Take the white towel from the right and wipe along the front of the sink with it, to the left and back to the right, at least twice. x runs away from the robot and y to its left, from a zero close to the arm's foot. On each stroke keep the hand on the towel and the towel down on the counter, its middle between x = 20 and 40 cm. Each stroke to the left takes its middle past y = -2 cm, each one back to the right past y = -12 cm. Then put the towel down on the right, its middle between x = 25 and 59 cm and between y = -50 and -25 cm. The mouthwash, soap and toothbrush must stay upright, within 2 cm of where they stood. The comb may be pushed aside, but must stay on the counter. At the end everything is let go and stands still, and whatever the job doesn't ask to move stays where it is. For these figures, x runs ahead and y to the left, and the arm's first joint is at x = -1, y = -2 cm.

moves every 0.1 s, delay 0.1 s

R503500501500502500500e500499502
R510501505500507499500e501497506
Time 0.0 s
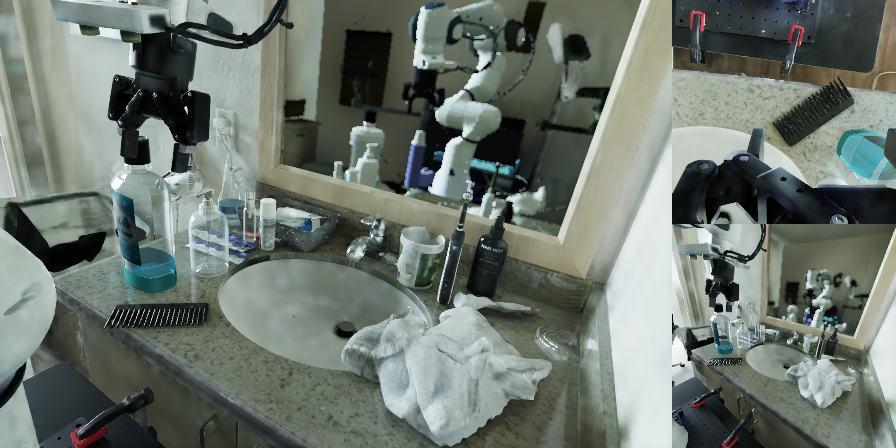C523 R442541378488598483410497544087e411463277

R523503511501515499500e503494513
R539505517501525498500e506491521
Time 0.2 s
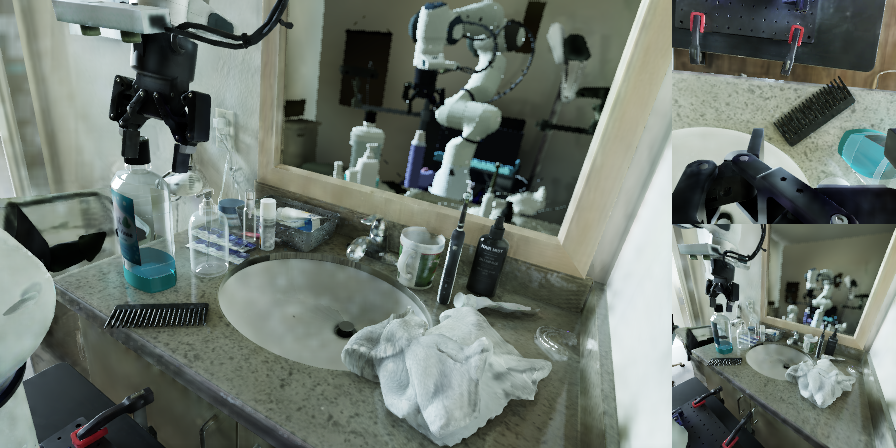C523 R442541379488598484411497546087e411463277

R556508521501534497500e511488530
R571511522500542496500e516486537
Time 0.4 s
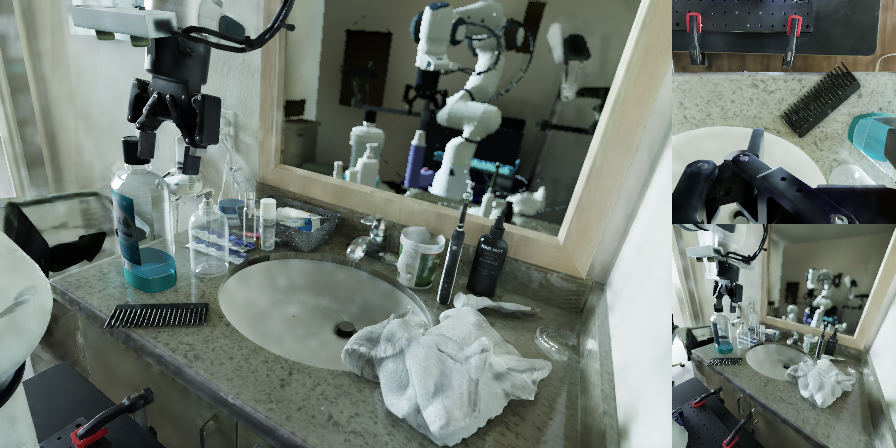C523 R447542381487598487418497557087e412462279

R585515521499549496500e521485543
R596519516499554495500e526485547
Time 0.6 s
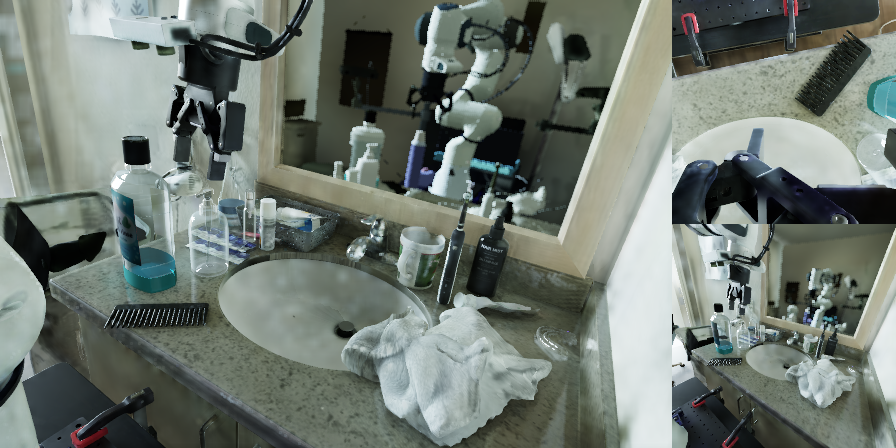C523 R458543383486599491432498574087e413460284

R605523509498558495500e531487548
R611526500497560495500e535489548
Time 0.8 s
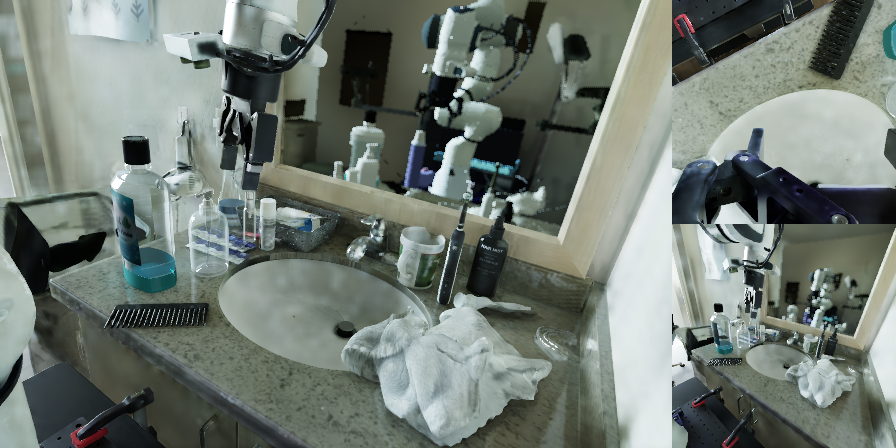C523 R472546385486599495455498589087e416458290

R614529489497561495500e539492546
R614531479496561494500e541495543
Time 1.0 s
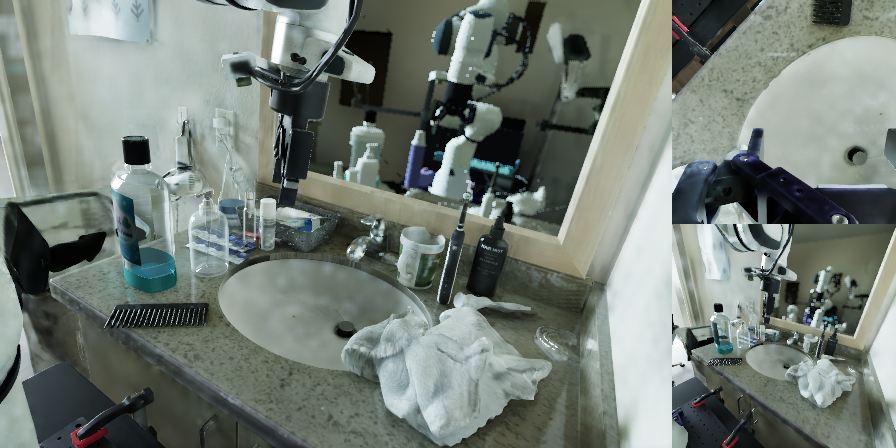C523 R488550385487599499485499599087e421457296

R611532469496560494500e542498539
R604532462496557494500e542501534
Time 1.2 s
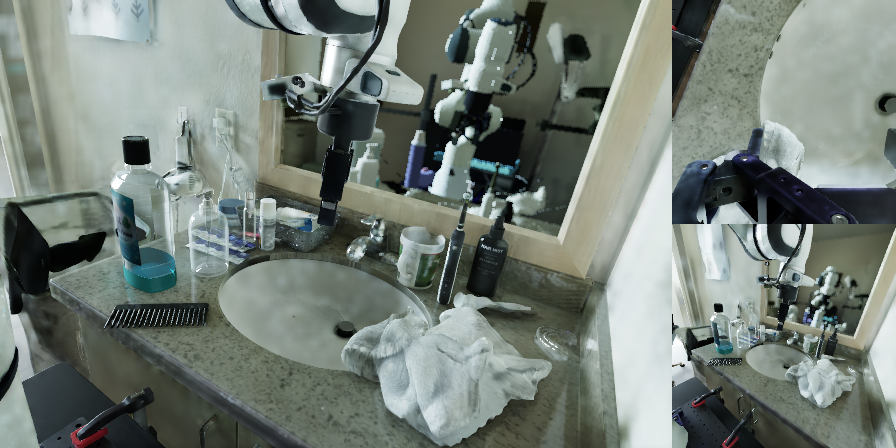C523 R506555381490599501517500599087e426456302

R594530457496553494500e541503528
R582527456496547494500e537504523
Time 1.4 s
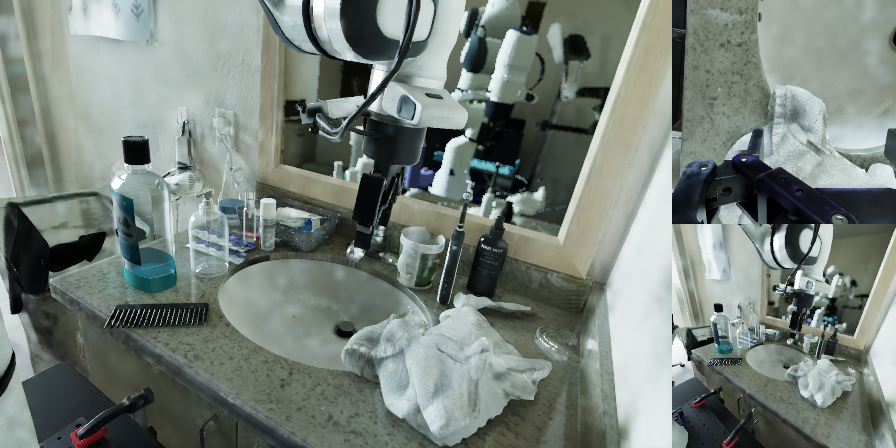C523 R521560374493600503545501589087e432456306

R568523459496539495500e532505518
R553518466496531496500e526505514
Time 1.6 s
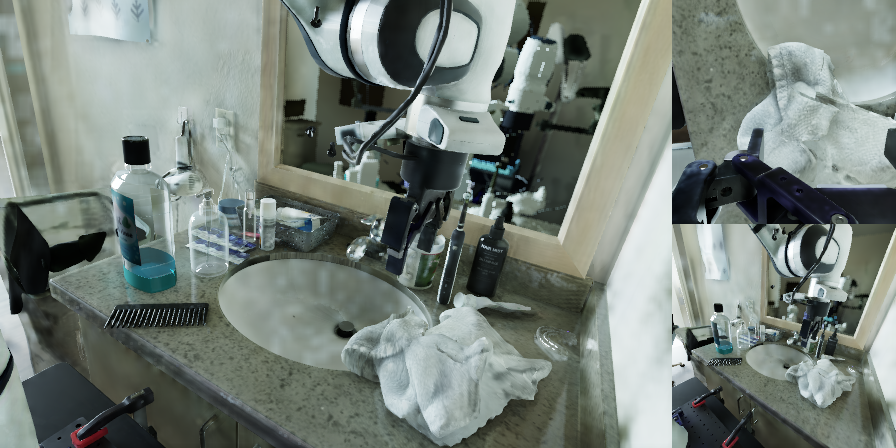C523 R533564367496600502565501576087e437456309

R536511477497521497500e518504510
R521505488498513497500e511502506
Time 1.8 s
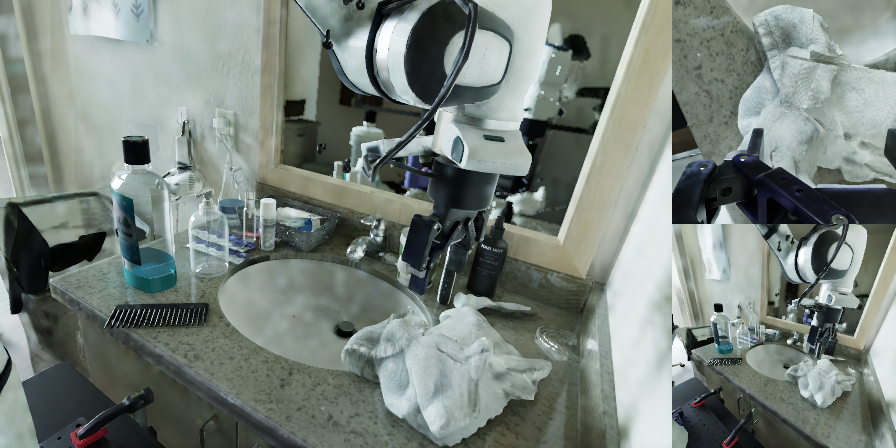C523 R540567361498600501576501565087e441457311

R511501495498507498500
R506499499499503498500
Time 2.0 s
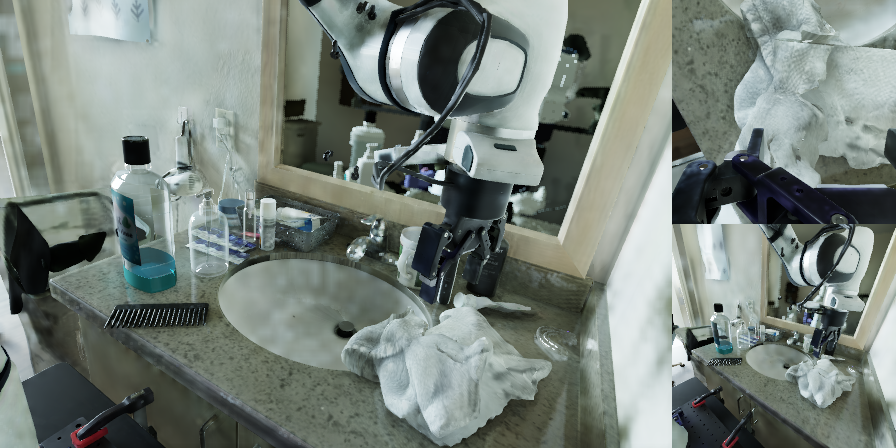C523 R543568360498600501579501561087e443457312

R504498499
R503499499
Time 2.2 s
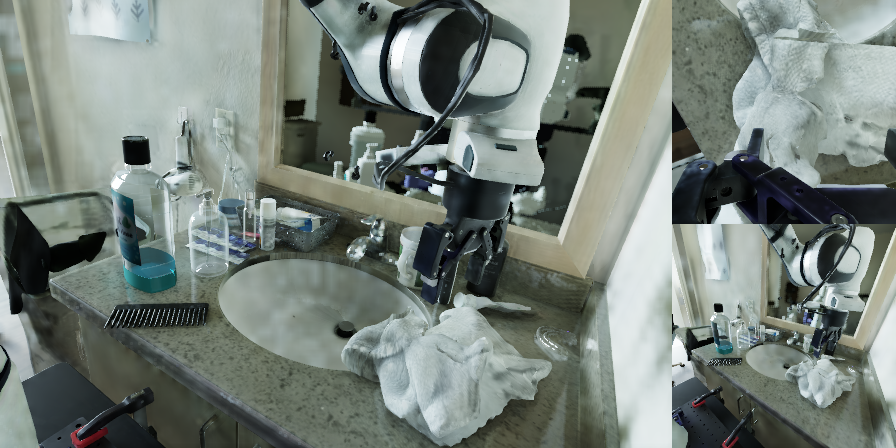C523 R544568360499600501580500560087e443457312

R503499499
R502499499
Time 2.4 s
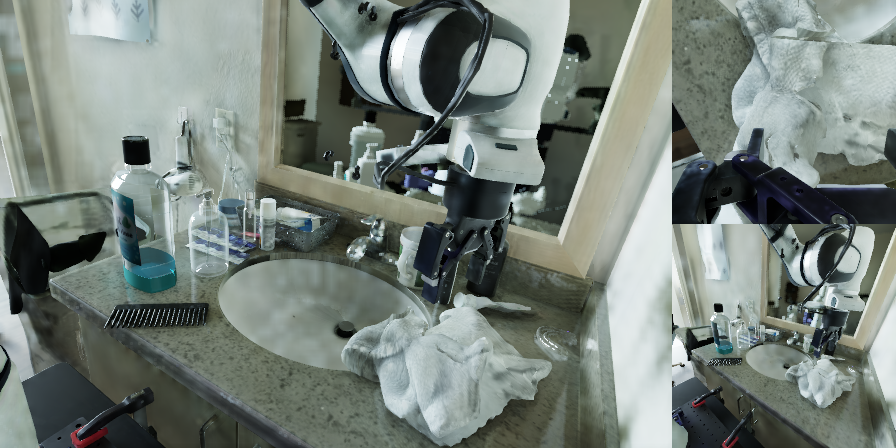C523 R544568359499600501580500560087e443457312

hold
hold
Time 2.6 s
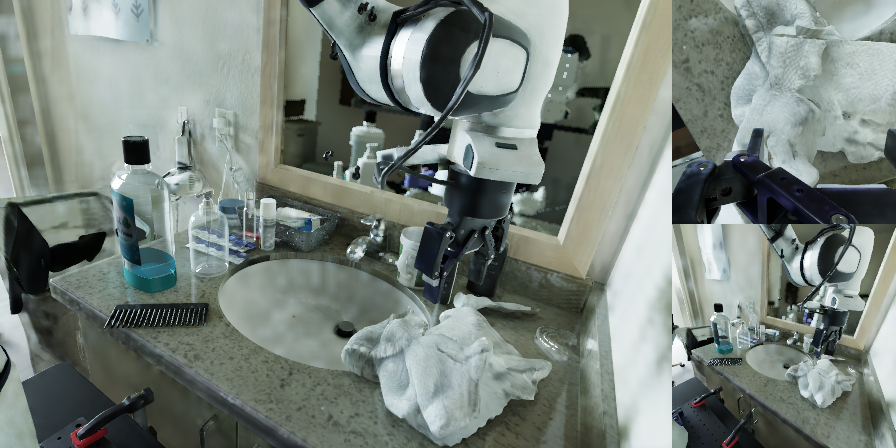C523 R544568359500600500581500559087e443457312

hold
hold
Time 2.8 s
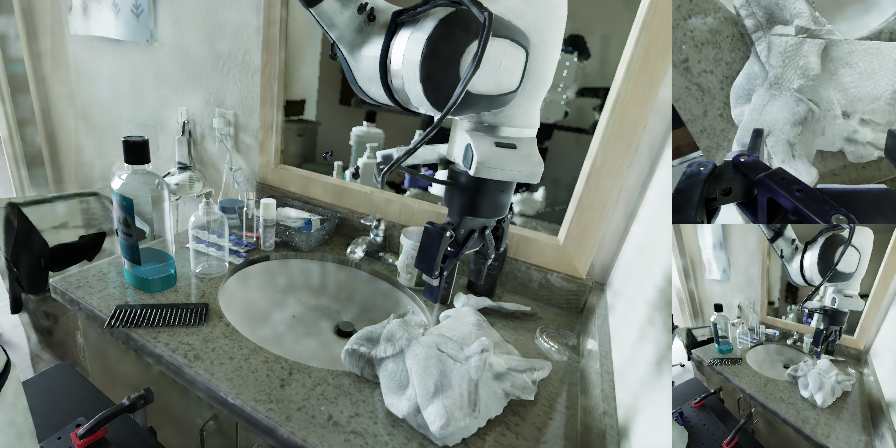C523 R545568359500600500581500559087e443457312

hold
R499513505500503500461
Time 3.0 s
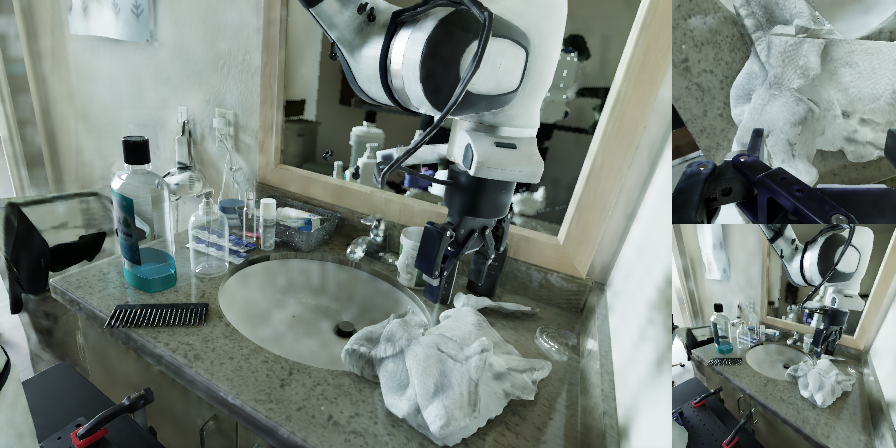C523 R545568359500600500581500559087e443457312

R498525510500506500461
R498538512500506501464
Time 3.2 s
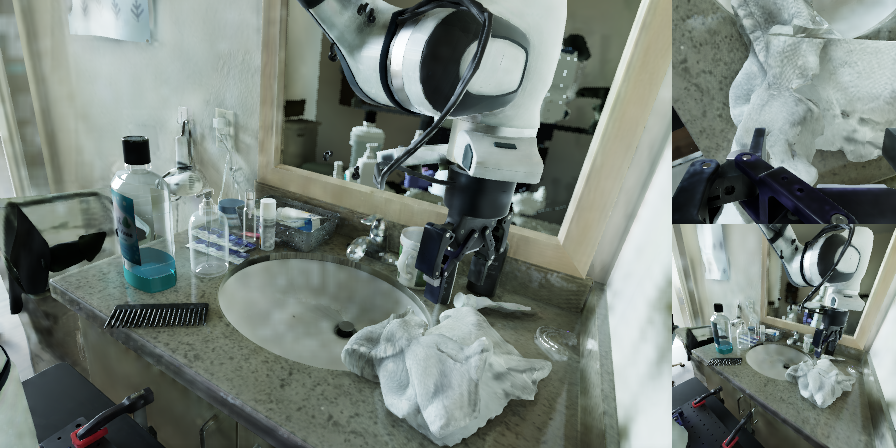C523 R545569360501600500582499558079e444458313

R496546511500506501475
R496547508500504501485
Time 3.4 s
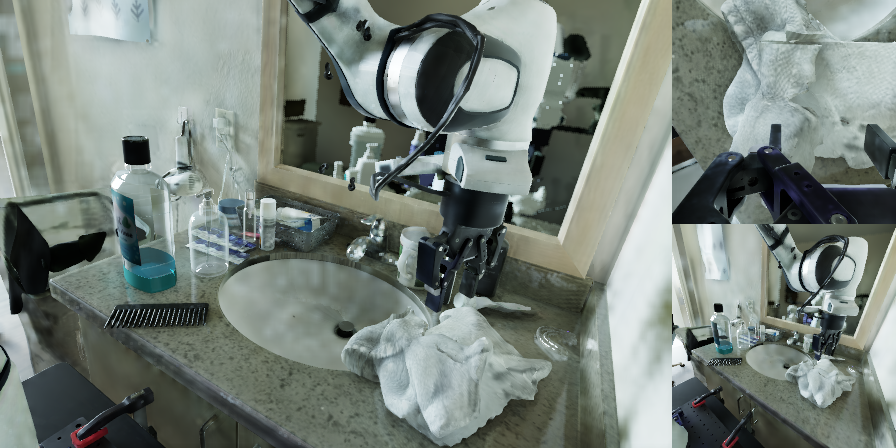C523 R545574361501600500583500555059e446458314

R496542505501503501495
R496534503
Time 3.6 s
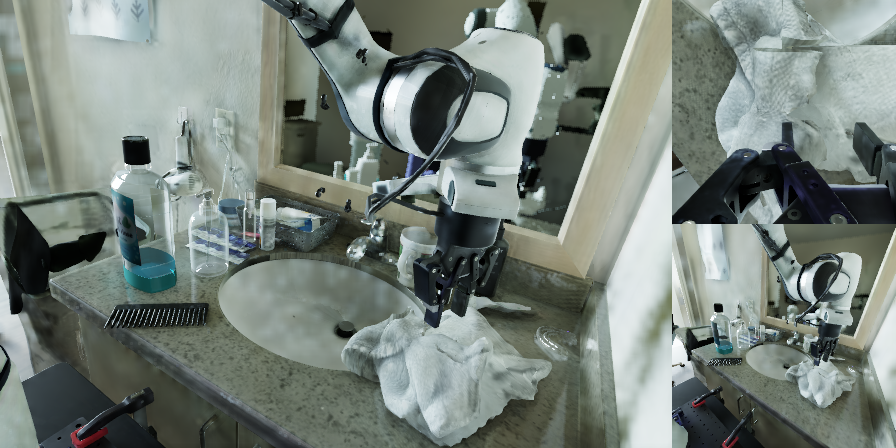C523 R545581362501600499584500554049e449459317

R496522503
R496517503
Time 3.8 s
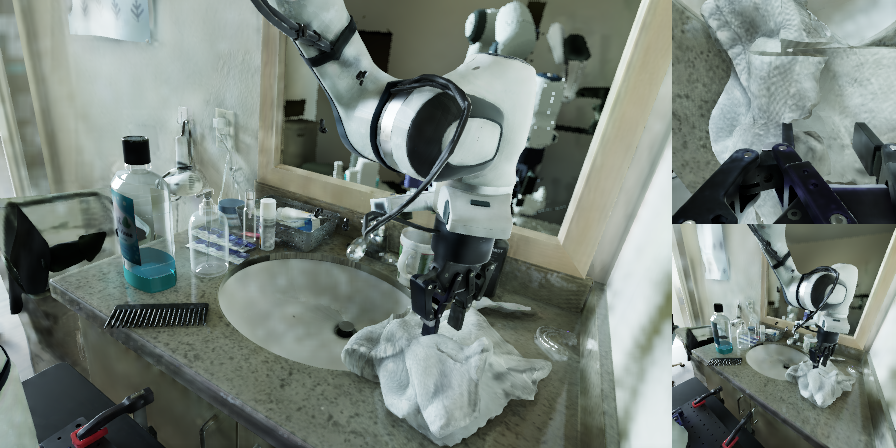C523 R545586362501600498584500554048e451460319

R495514503
R495514503
